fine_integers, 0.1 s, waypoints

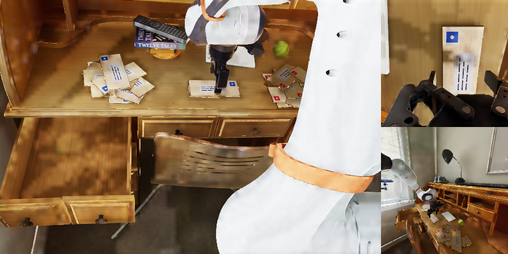R 607 -160 31, 0 -1 -100, -98 22 0, 87. Camera -70 233 713, 58 -29 -76, -32 -94 11
60726,-16024,3080,19609,-24455,132,8722

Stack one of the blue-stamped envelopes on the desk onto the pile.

62248,-12295,7677,16972,-26470,-36,8732
